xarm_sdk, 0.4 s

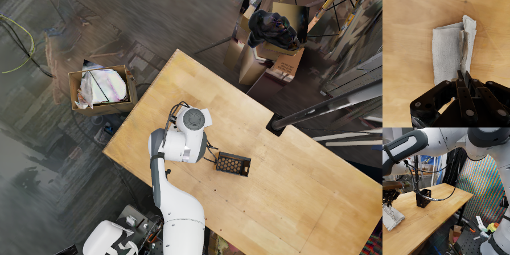R 627 319 110, -3 15 -99, -17 97 15, 9. Camera 526 204 1304, 10 7 -99, 60 -80 0
arm.set_servo_cartesian([626.6, 319.2, 109.7, 171.4, -0.4, -170.3])
arm.set_gripper_position(88)

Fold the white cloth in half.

arm.set_servo_cartesian([618.8, 317.0, 98.8, 167.9, -0.1, -168.8])
arm.set_gripper_position(4)
